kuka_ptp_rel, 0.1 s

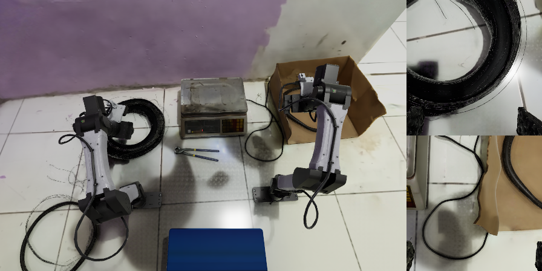R joints -14 77 99 -84 -6 -13, 276 -357 312, 48 -1 -88, 0 -100 1, 94. L joints 14 66 73 -73 12 23, 246 337 234, 44 -10 -89, -21 -98 1, 72. Camera -193 32 992, 46 -2 -89, -5 -100 0

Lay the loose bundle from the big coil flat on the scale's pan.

L: PTP_REL {A1 0.27, A2 -0.64, A3 -2.33, A4 1.63, A5 1.61, A6 2.41}
L: GRIP(63.8)
